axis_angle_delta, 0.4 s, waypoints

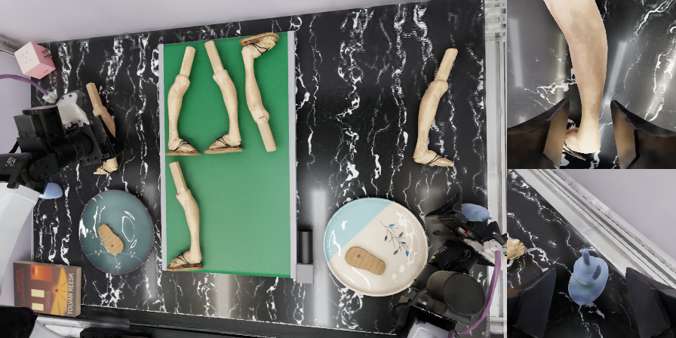R 358 -497 39, 74 -62 -26, -65 -76 0, 76. L 504 308 22, 35 6 -94, 18 -98 0, 47. Camera 453 -198 705, -1 20 -98, -1 -98 -20

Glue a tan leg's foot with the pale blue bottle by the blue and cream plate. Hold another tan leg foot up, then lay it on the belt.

right position: 0.0 0.0 0.0; rotation: 0.89 -0.23 0.40 0.1; gripper: 3.5
left rotation: 0.67 0.55 -0.51 0.3; gripper: 0.2
